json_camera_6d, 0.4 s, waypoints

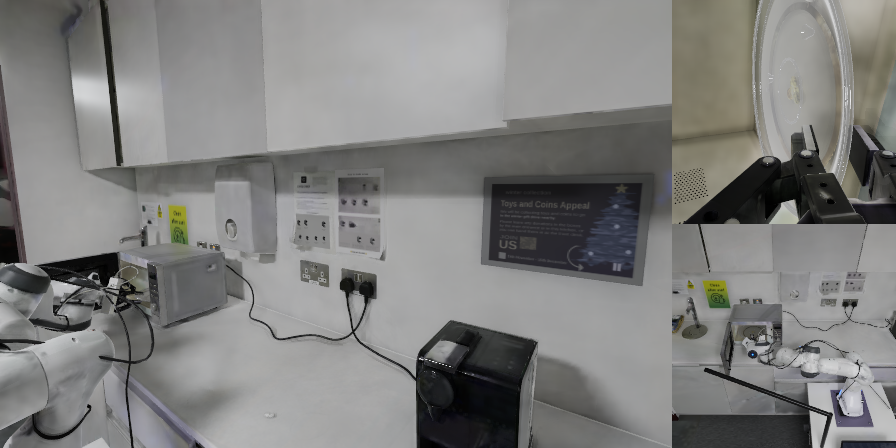R -842 315 1420, 47 24 85, -15 97 -20, 26. Camera 554, -1 -99 -13
{"arm": {"position": [-0.842, 0.315, 1.420], "rotation": [0.870, 0.031, -0.492, -0.146, 0.969, -0.197], "gripper": 0.026}}

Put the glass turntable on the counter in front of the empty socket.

{"arm": {"position": [-0.822, 0.316, 1.439], "rotation": [0.871, 0.051, -0.489, -0.142, 0.978, -0.150], "gripper": 0.026}}
